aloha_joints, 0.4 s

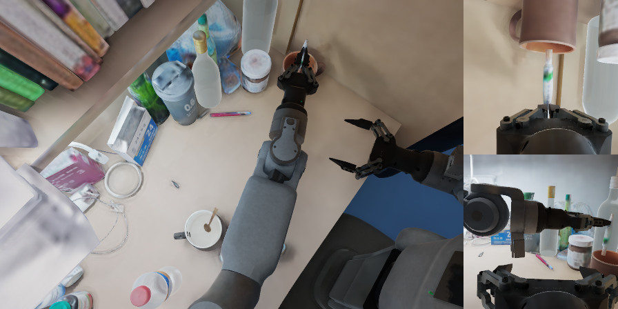R joints -124 79 35 135 9 7 -4, 306 -206 147, 96 16 -23, 16 -99 -1, 103. L joints -3 -80 68 -80 113 13 7, 485 -342 187, 35 -93 -7, 93 36 -5, 5. Camera 367 127 800, 17 -24 -96, -82 -57 -1
[-0.046, -1.390, 1.195, -1.404, 1.965, 0.221, 0.115, 0.05, -2.156, 1.373, 0.603, 2.350, 0.161, 0.128, -0.066, 1.00]

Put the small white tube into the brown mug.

[0.025, -1.428, 1.251, -1.291, 2.040, 0.316, 0.102, 0.00, -2.156, 1.373, 0.603, 2.350, 0.161, 0.128, -0.066, 1.00]
